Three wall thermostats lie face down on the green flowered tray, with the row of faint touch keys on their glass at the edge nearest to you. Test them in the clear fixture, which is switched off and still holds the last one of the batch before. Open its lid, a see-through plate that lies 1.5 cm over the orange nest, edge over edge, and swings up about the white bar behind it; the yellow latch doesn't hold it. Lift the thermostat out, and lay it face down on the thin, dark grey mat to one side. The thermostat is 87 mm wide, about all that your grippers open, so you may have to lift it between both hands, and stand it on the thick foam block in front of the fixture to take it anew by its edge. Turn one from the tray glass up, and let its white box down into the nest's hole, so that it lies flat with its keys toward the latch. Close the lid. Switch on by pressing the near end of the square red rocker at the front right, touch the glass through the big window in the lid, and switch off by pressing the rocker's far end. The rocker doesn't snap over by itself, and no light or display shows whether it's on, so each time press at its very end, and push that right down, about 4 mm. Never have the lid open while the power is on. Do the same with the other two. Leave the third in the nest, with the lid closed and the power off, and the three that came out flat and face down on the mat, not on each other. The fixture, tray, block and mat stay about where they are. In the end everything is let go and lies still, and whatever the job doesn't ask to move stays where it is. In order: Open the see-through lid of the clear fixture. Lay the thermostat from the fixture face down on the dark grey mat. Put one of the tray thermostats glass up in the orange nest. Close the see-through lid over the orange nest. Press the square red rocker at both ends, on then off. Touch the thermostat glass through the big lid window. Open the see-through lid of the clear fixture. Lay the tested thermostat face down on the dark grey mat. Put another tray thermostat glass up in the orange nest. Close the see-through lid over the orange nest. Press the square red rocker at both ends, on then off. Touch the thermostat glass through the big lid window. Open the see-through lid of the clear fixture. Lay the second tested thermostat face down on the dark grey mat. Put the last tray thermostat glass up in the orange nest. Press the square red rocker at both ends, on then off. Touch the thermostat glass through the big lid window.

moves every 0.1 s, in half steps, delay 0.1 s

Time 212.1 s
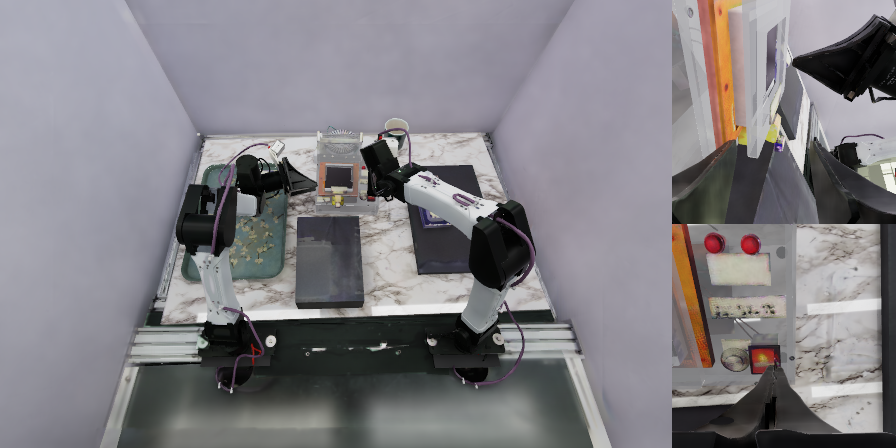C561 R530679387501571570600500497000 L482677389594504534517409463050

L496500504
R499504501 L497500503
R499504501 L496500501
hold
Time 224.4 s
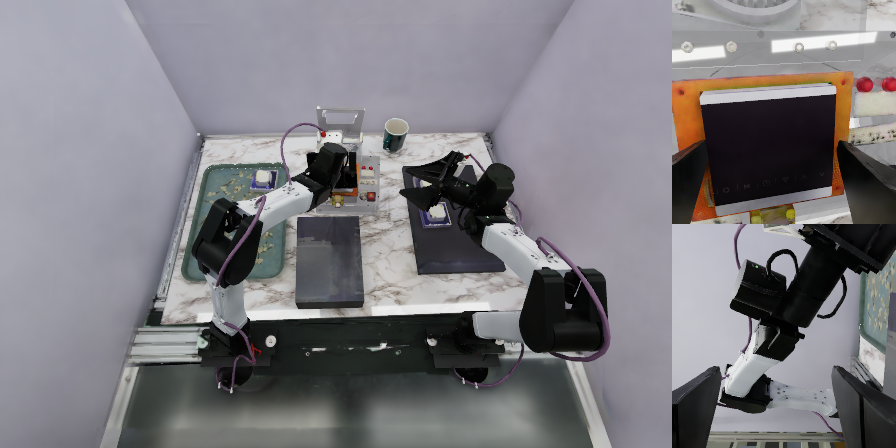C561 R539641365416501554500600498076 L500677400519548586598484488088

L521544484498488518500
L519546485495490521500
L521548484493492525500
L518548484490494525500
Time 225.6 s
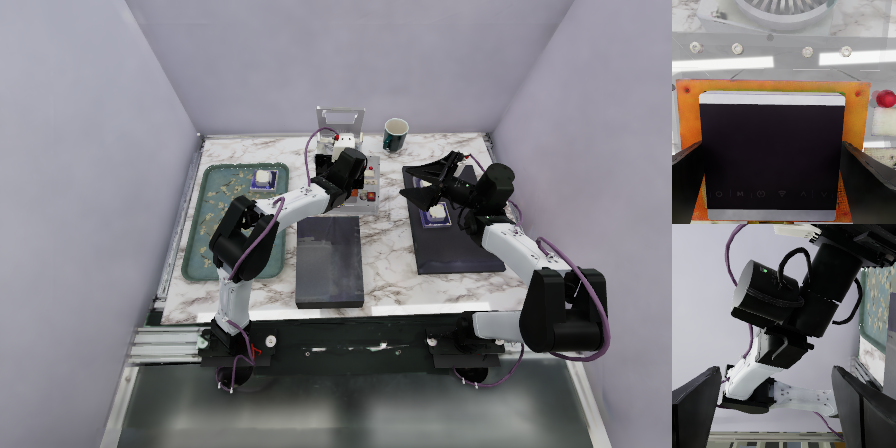C561 R539641365416501554500600498076 L500679401500547589600501499088

L495514491491498514480
L495514491494498511482
L495514491494498511482
L495514491495498510482
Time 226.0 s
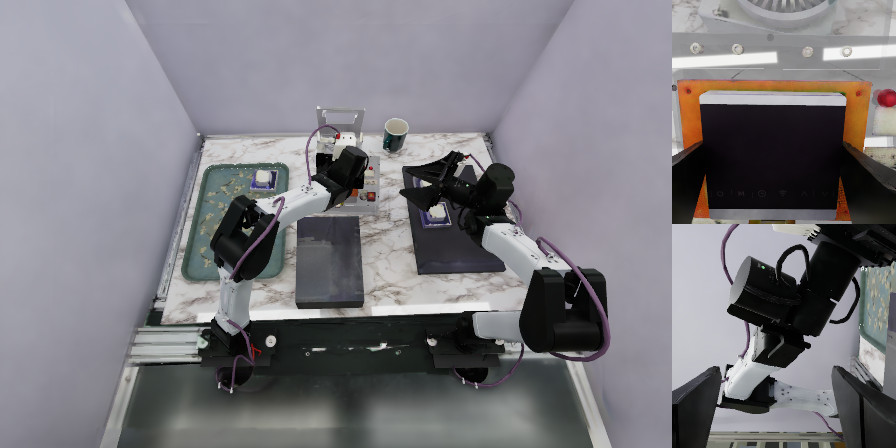C561 R539641365416501554500600498076 L500679401499548588600502499087

L495514491495498510490
L495514491495498510490
L496514493495500510490
L496514493495500507490
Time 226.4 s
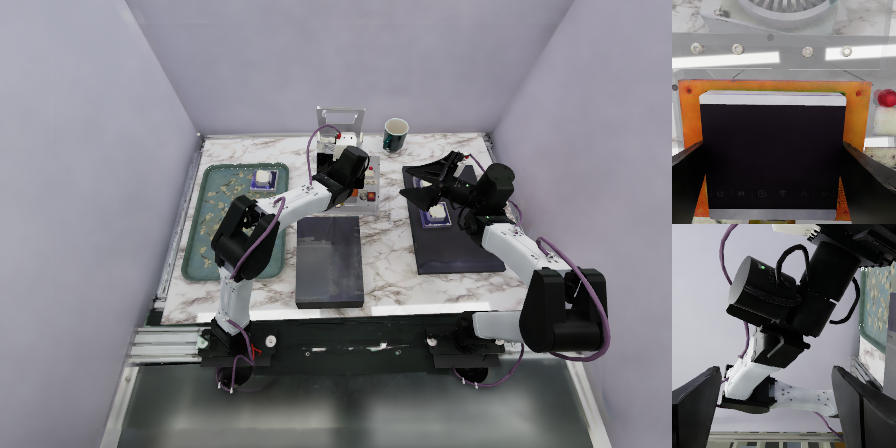C561 R539641365416501554500600498076 L500678401498548588600504500087

L495514494494500505490
L495514494494500505490
L496514493496502504490
L495516494496502504490
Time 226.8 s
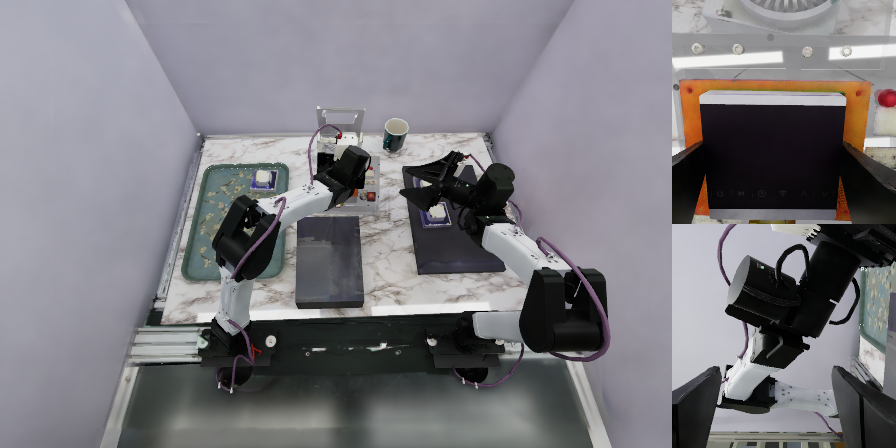C561 R539641365416501554500600498076 L500678401497548588600505500087

L495514494
L495514494
L495514494
L495514494
L495514494
L495514494
L495508494496502498490
L493504493497504494490
L495500491496506490490
L495494491496506487490
L495490491497508484490
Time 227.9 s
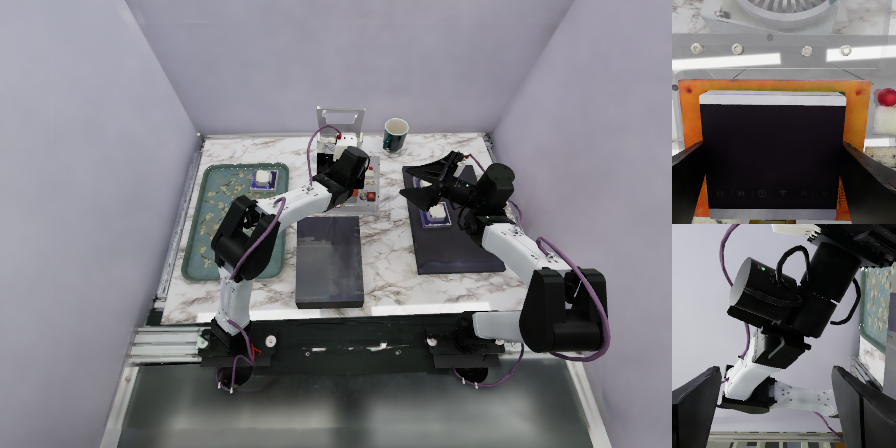C561 R539641365416501554500600498076 L500679401500547588600503499087

L493484490497508481490
L493478490495508480490
L494472487495506480490
L494474487495504483490
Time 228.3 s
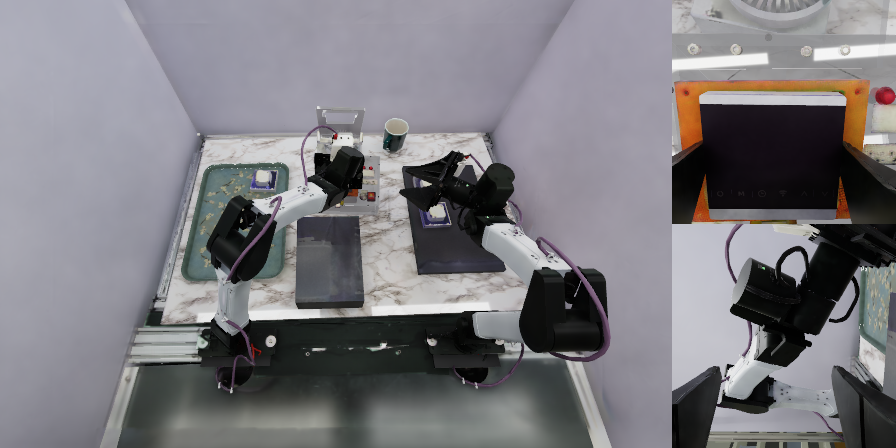C561 R539641365416501554500600498076 L500679401505548588600498496087

L495476488498504486490
L495476488498502489490
L495476488498502489490
L495476488498500489490
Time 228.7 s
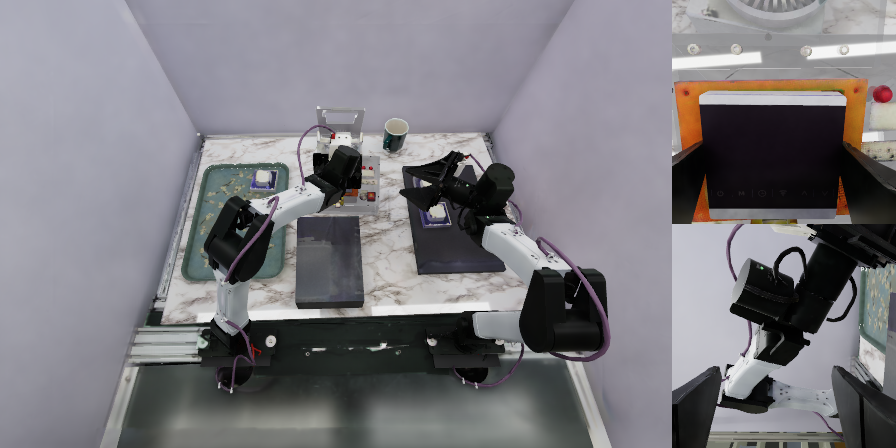C561 R539641365416501554500600498076 L500679401507548588600496494087

L495476488498500489490
L493476490499500490490
L495476488499500490490
L495478491498504483490
L493478495498506477490
L494478497497510470490
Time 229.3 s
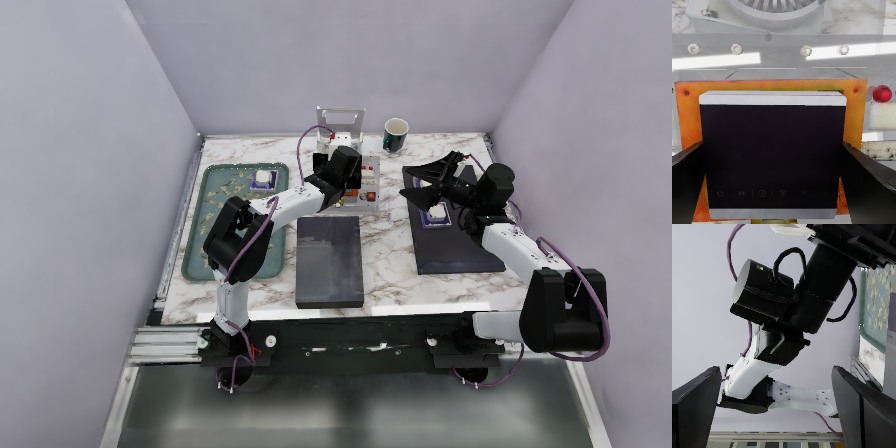C561 R539641365416501554500600498076 L499678400508547588600494494087

L493480498497512467490
L496478496496514463490
L497476494498516459490
L500500500500500500490
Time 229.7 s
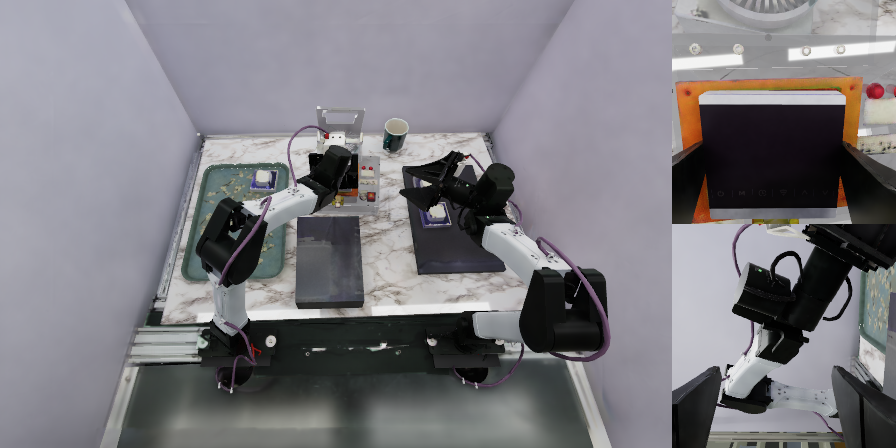C561 R539641365416501554500600498076 L499677400516546587598486489087

L500500500500500500490
L498500504501496504490
L494500505
L494500505
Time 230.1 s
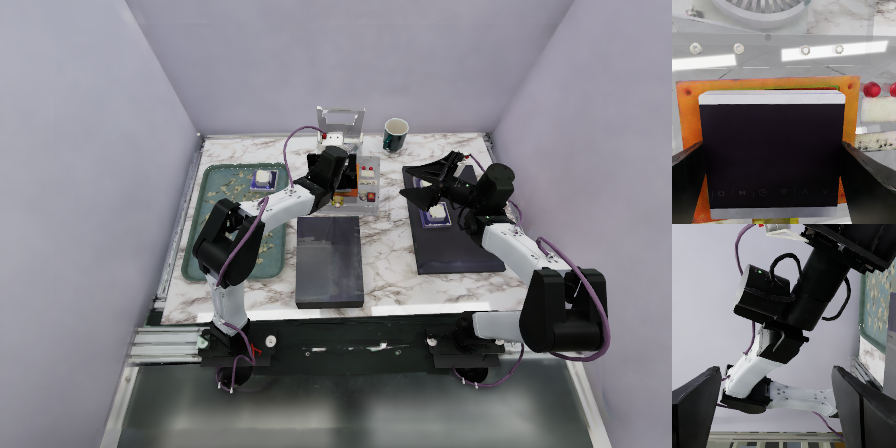C561 R539641365416501554500600498076 L499677400518546587598485488087

L493496504500498497490
L491494505499498493490
L490490504499500490490
L490488504501502486490
L491484502500502482490
L494482500500506479490
L494482500498506480490
L494484500498506480490
L496484501498504483490
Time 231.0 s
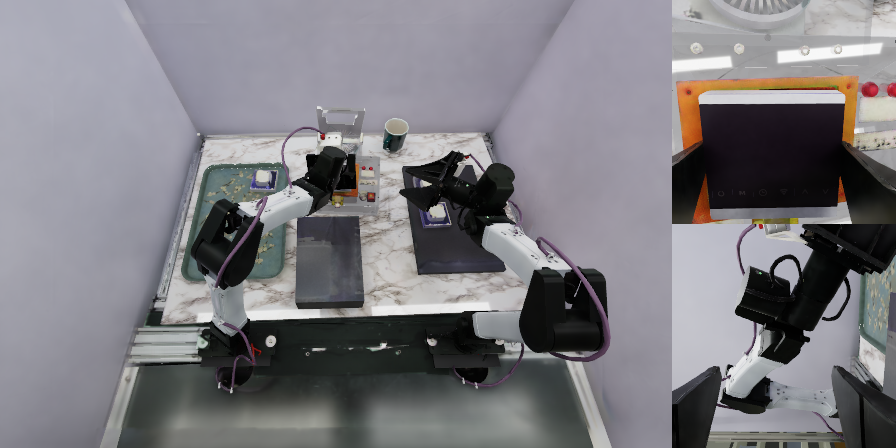C561 R539641365416501554500600498076 L499677399520545587598483487087

L496484501498504483490
L496484501498504486490
L496484501498504486490
L496486501498502486490
L496486501498502486490
L496486501498500489490
L496486501498496491490
L497488503500492494490
L496488504500490497490
L490488507500486500490
L490488507500482503490
L491488505500484503490
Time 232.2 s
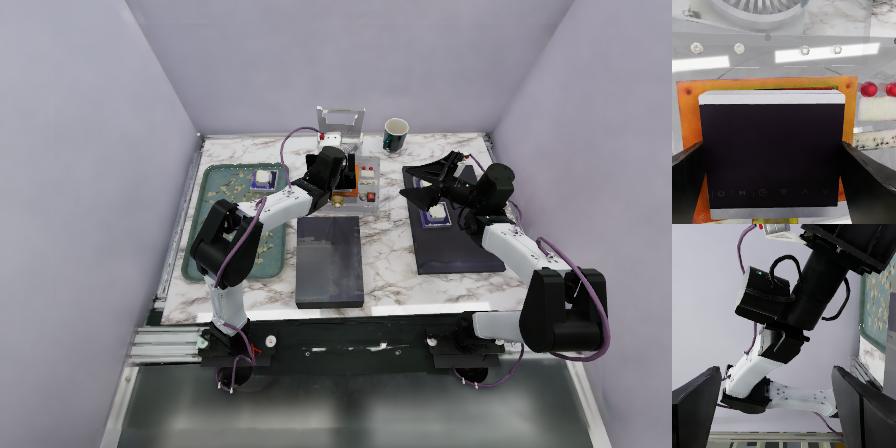C561 R539641365416501554500600498076 L499677399519545587598483488087

L491488505500486500490
L491486505501488499490
L491486505500488497490
L491486505500488497490
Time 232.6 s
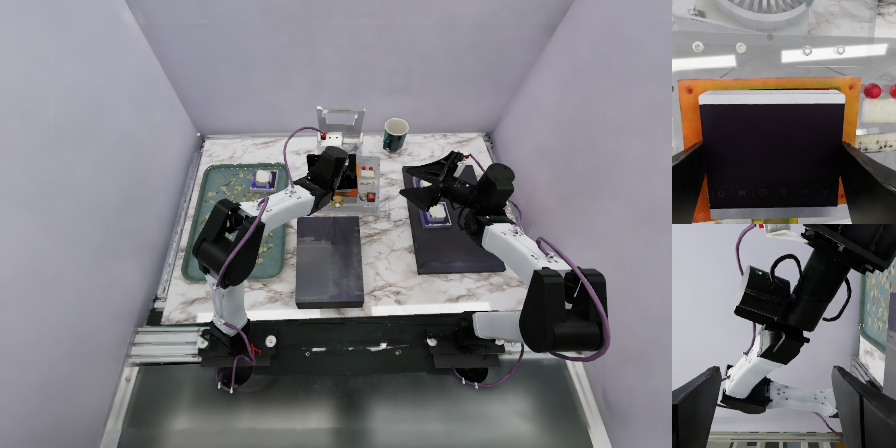C561 R539641365416501554500600498076 L499677400516546587598485489087

L491486505500490497490
L491486505502492496490
L491488505502492496490
L491486505502492496490
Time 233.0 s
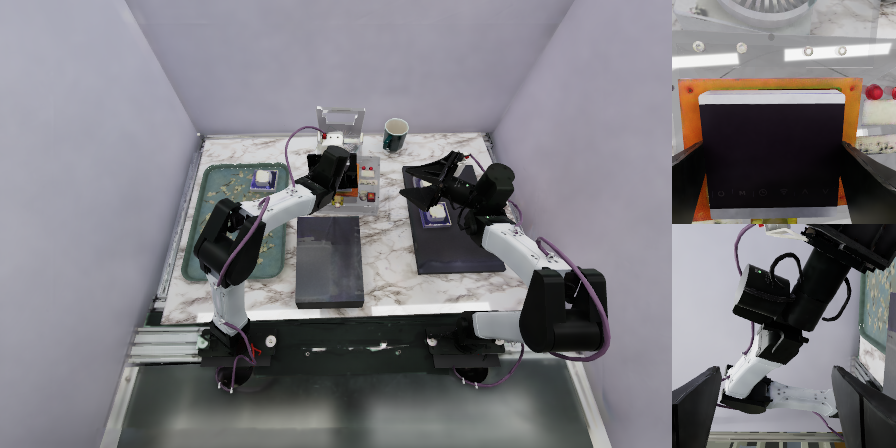C561 R539641365416501554500600498076 L499677400515546587598485491087

L491488505502496493490
L491488505502500490490
L491488505501502489490
L491488505501506486490
L494488503499508484490
L494488503500510482490
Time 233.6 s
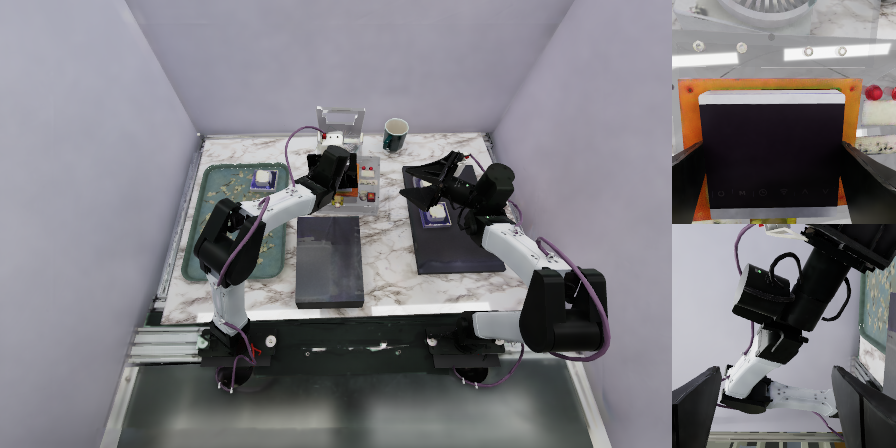C561 R539641365416501554500600498076 L499677400516547587598485490087

L494488503501510483490
L494488503502508485490
L496490504502506487490
L496490504503504489490
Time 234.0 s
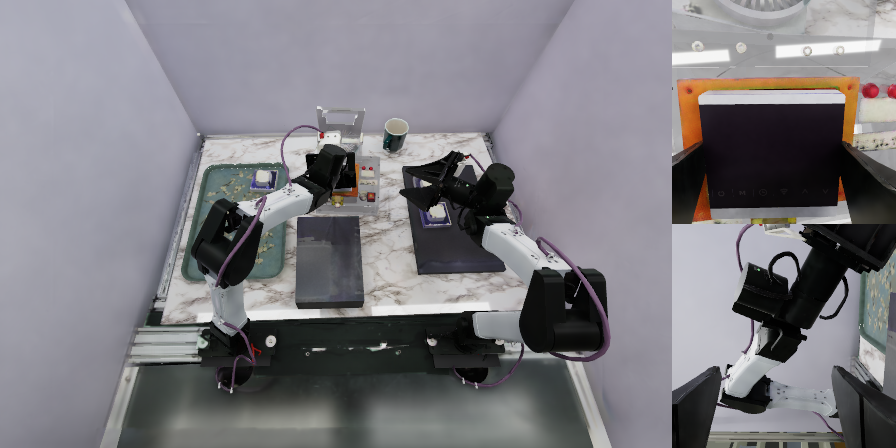C561 R539641365416501554500600498076 L499677400519547586598482489087

L496490504503504489490
L496490504502504490490
L497492506502502493490
L498494504
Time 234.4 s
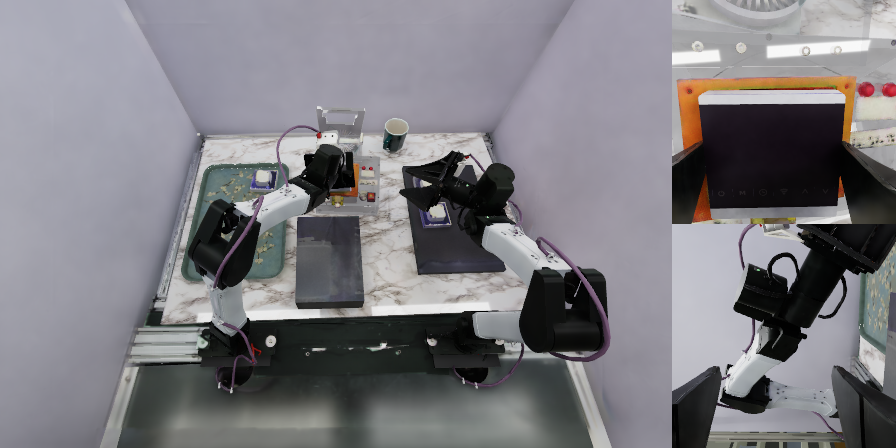C561 R539641365416501554500600498076 L498676399523547585596477486087

L498494504
L497494506
L498494504
L496492504503500497490
L493488501502502490490
L492486500501506486490
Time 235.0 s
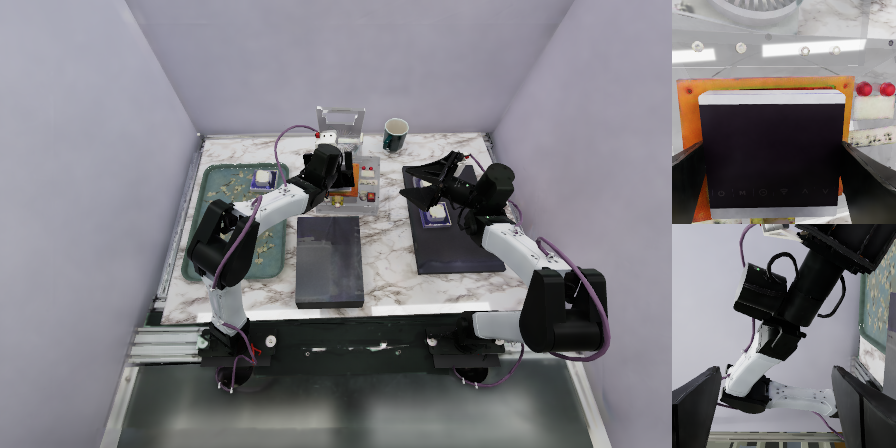C561 R539641365416501554500600498076 L498676399525546585596475486087

L490482498499506484490
L492484500501504489490
L492488500500502494490
L494488500
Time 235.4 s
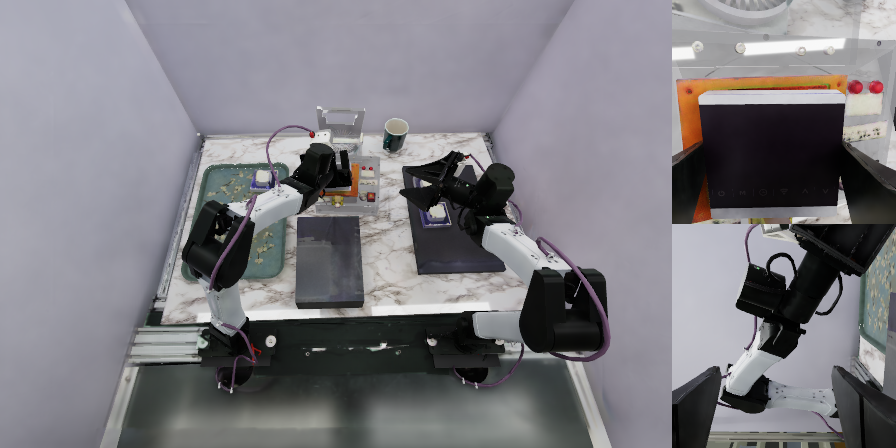C561 R539641365416501554500600498076 L498675399531545584593468482087

L494490500
L494490500
L494490500
L494490500
L494490500
L494490500
L494490500
L494492500
L496492501
L493490504500502492490
L490490507500504482490
L486486505499510469490
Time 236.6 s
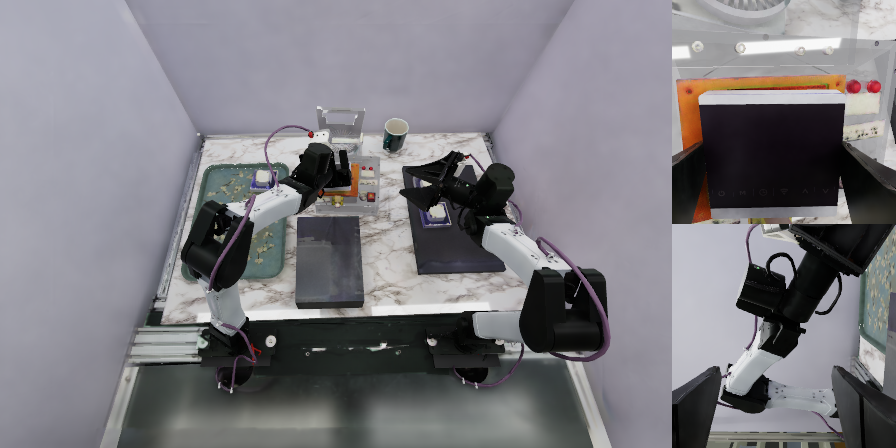C561 R539641365416501554500600498076 L498675399534545583592465481087

L484482503501514462490
L483478502499514460490
L483472502501514462490
L484462506502510466490
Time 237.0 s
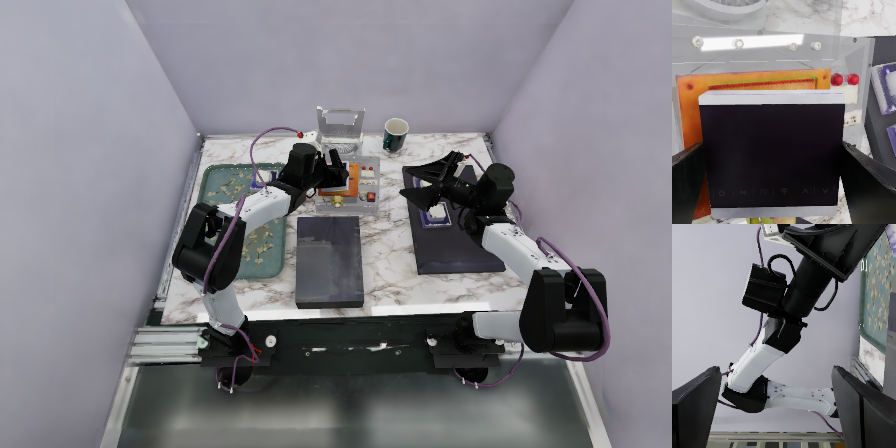C561 R539641365416501554500600498076 L495673397547540579583450476087

L487450506504510469490
L498438504507512469490
L503426500511514471490
L512406481513520464490
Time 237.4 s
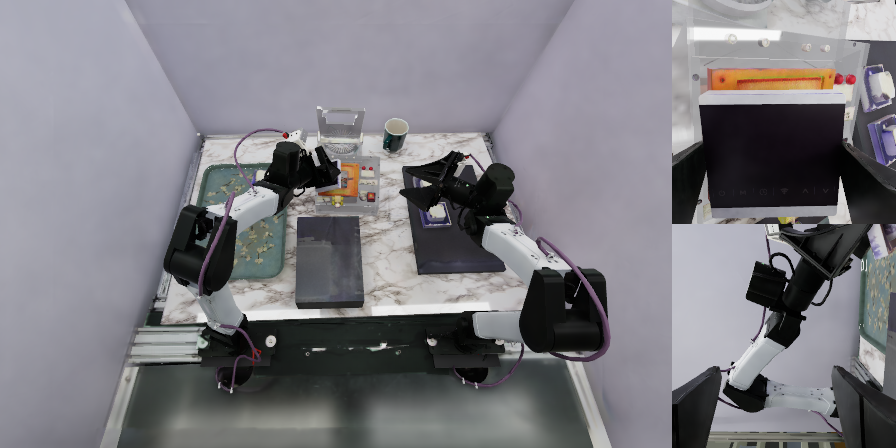C561 R539641365416501554500600498076 L489672397550539577577440480087

L523386463516524458490
R483500502 L538376444511526447490
R464498505 L550372436508526437490
R446498506 L567376431497522428490
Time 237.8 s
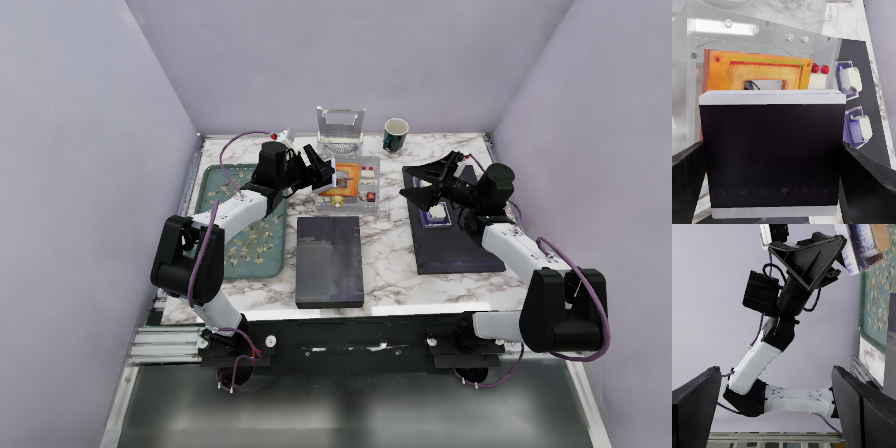C561 R539641365416501555500600498076 L488664390559534574566427481087

R432498505 L575382427487520420490
R430498509 L580382425482518417490
R433498515 L584380419479518414490
R434494519 L587376414478518412490
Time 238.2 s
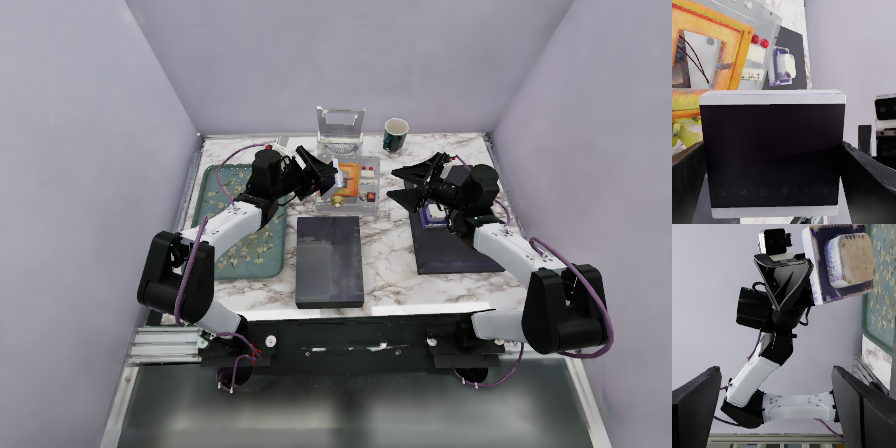C561 R529642364415502553500600496076 L494657379567526569540408495087

R434488519 L581372414476516411490
R454486517506504500500 L563386441490514429490
R474486516506504500500 L543402467503510449490
R488486514506502500500 L526416490513508467490
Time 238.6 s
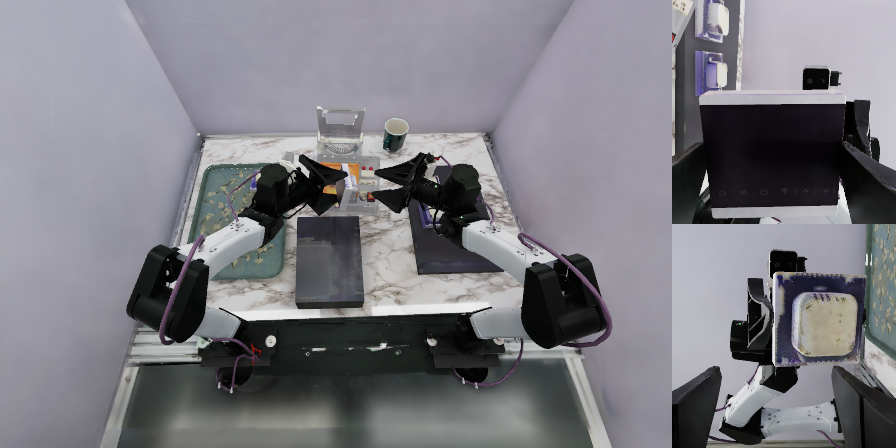C561 R521643364415503553500600495076 L502650369575516565511401512087

R492486512506502500500 L520430495517506477490
R492486510506500500500 L520438495521508481490
R491486508506500500500 L519440494522508483490
R493486507 L519442494523508487490
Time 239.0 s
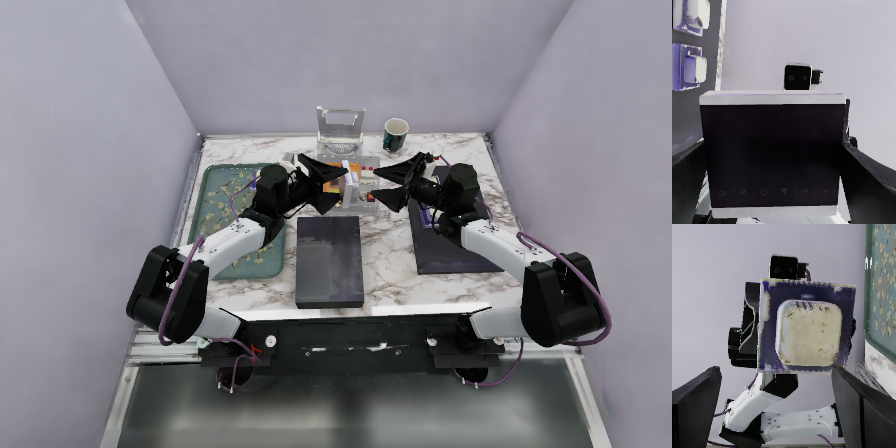C561 R521642366416502554500600496076 L502647369575513565506401513087

R494492503 L517452495520506490490
R497496500 L513460496517506492490
L508466500516504494490
L504474502512502495490
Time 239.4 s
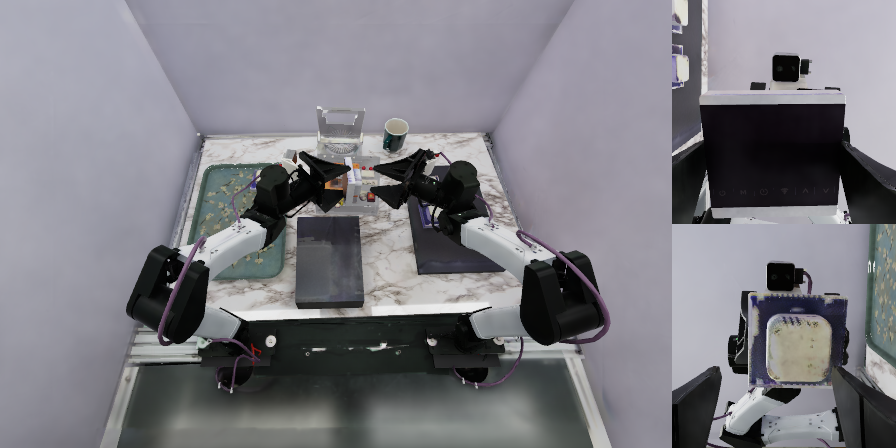C561 R521641366416501555500600498076 L504643368577506564503400507087

L503482503507502496490
L503492506
L501498504
L500504506
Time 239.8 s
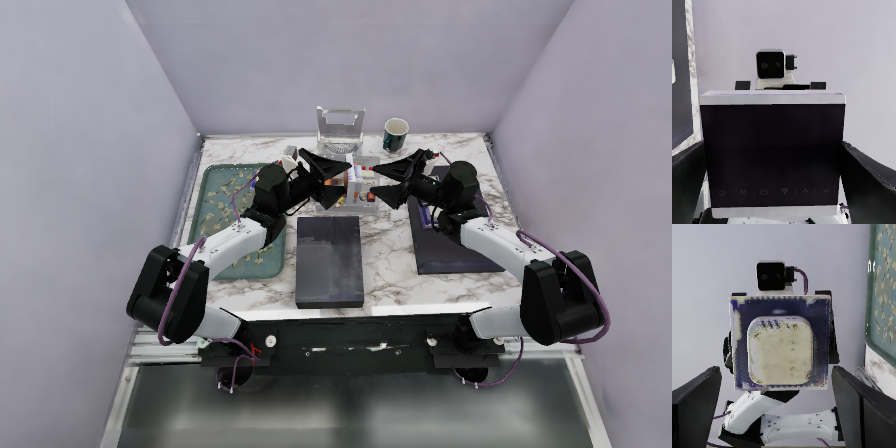C561 R520641366416501554500600498076 L504640368578502563500400502087

L498510504
L498510504
L498508504
L497506503
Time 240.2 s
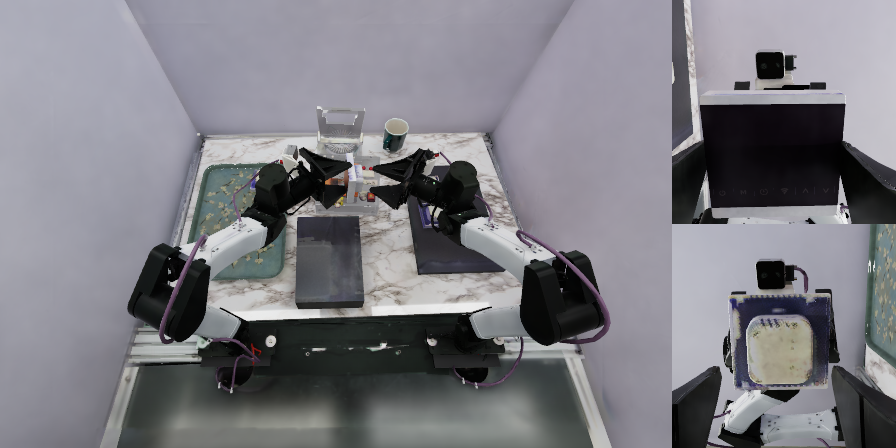C561 R520641366416501554500600498076 L505641369578502563501400503087

L499504501
hold
R487502501
R474502501500496500500
R466502504
R468500507501496501500
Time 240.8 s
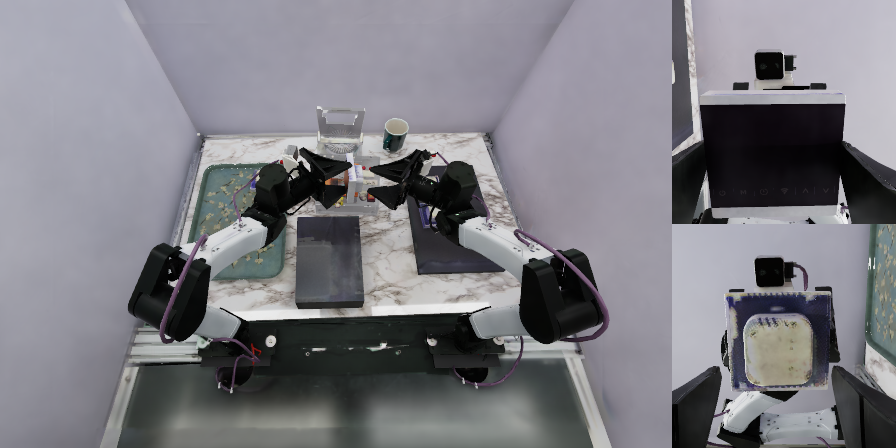C561 R517642366415502552500600497076 L505641369578502563501400503087

R477496507
R487496506
R488494505
R487492506500502503500
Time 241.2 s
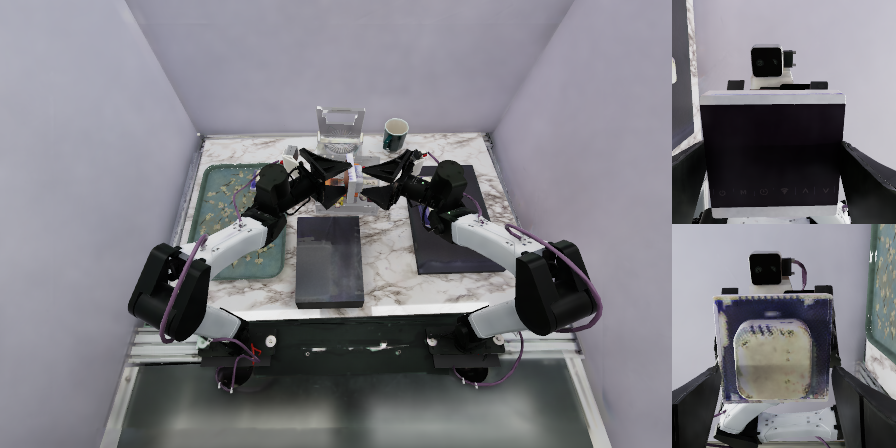C561 R514643366414501551500600498076 L505641369578503563501400504087

R484494506
R483496508500500503500
R488496508
R494494505
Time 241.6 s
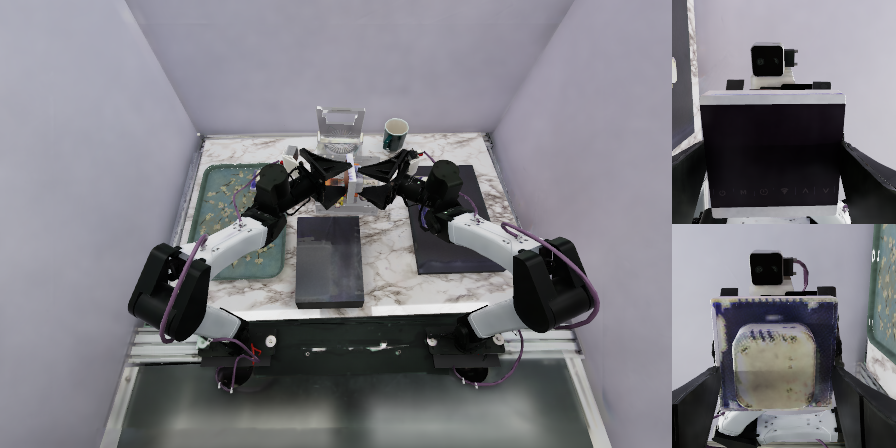C561 R511643366413501550500600498076 L505641369578503563501400504087

R500492506
R501492504
R500492503
R500492503
R500494503
